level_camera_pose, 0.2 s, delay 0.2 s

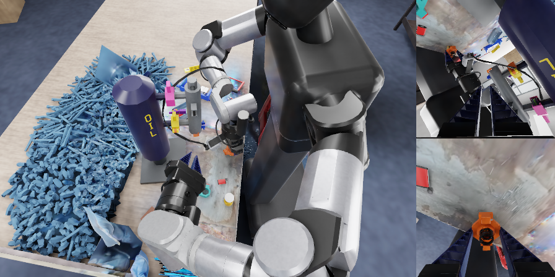R 103 860 485, 0 100 0, -39 0 92, 52. L -46 630 331, 12 44 89, -78 -51 36, 19. Camera 887, 0 85 53, 100 0 0
R526715371500600500461500592052 L489657333512544589422449536019

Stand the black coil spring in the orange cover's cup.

R526714372500600499457500590011
